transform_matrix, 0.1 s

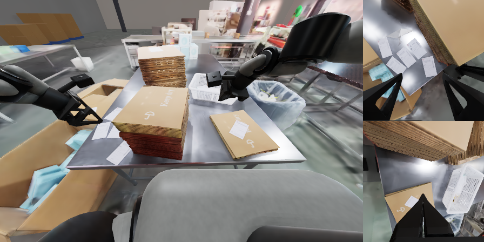R 416 -102 261, 33 24 -91, 93 4 35, 0. L 341 391 241, 39 -22 -89, -60 -79 -7, 88. Base. Camera 63 61 499, 69 0 -72, 0 -100 0
right matrix: -0.122 0.934 0.334 0.416 0.970 0.041 0.241 -0.102 0.212 0.354 -0.911 0.261; gripper: 0.000
left matrix: 0.694 -0.604 0.390 0.341 -0.566 -0.794 -0.222 0.391 0.444 -0.067 -0.894 0.241; gripper: 0.088
base: 0.000 0.000 0.000

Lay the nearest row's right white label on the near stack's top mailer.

right matrix: -0.095 0.937 0.337 0.408 0.973 0.015 0.232 -0.075 0.212 0.350 -0.912 0.270
left matrix: 0.735 -0.529 0.423 0.320 -0.490 -0.847 -0.207 0.407 0.468 -0.055 -0.882 0.197; gripper: 0.089
